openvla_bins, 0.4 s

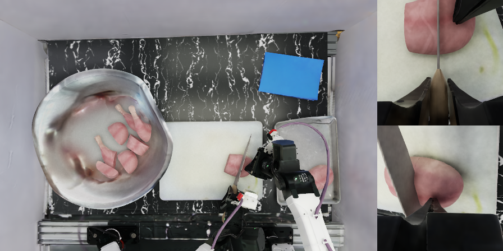R 222 155 797, -29 -10 95, 90 30 31, 0. L 166 238 794, 24 -75 62, 95 30 0, 20. Camera 852, -1 2 -100

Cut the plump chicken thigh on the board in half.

128 128 128 128 128 128 0 129 124 133 128 128 128 0
